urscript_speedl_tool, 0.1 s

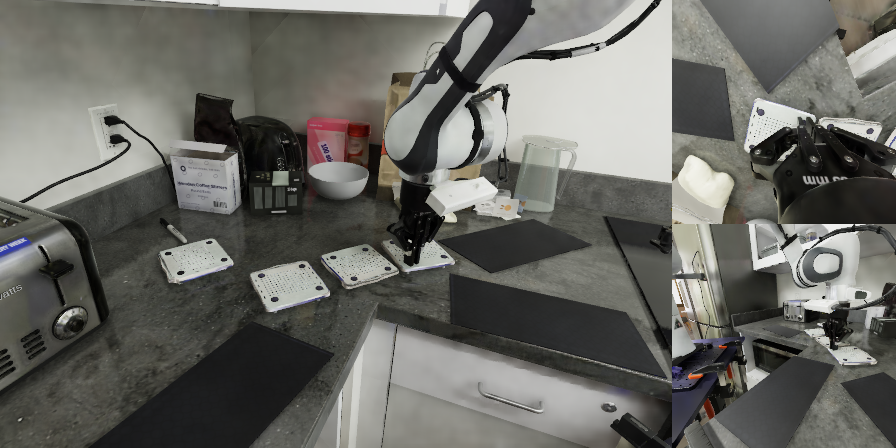R 161 411 661, 0 100 0, -82 0 -58, 11. Camera 447, 1 46 89, 100 -3 0

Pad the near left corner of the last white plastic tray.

speedl(in_tool([0.001, 0.000, 0.003, -0.04, -0.04, 0.02]), a=5)
rq_move(184)
